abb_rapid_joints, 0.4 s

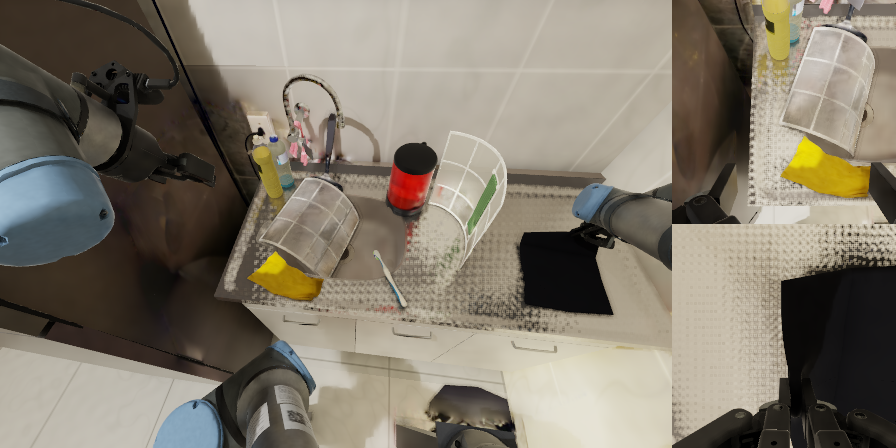R joints -114 -116 -101 -42 102 73, 565 -588 79, 27 12 -96, -96 12 -25, 9. L joints -46 -55 -110 -84 71 40, 378 325 411, 47 0 -88, 0 -100 0, 88. Camera 77 5 745, 56 11 -82, 12 -99 -5
T_ROB_R: MoveAbsJ [-113.8,-115.8,-100.9,-41.6,102.3,73.1], vmax, fine, tool0;
T_ROB_R: g_MoveTo 9.2;
T_ROB_L: MoveAbsJ [-45.6,-54.7,-110.4,-84.0,71.0,40.4], vmax, fine, tool0;
T_ROB_L: g_MoveTo 87.6;

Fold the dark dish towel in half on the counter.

T_ROB_R: MoveAbsJ [-114.3,-114.4,-103.1,-38.4,103.3,72.8], vmax, fine, tool0;
T_ROB_R: g_MoveTo 0.1;
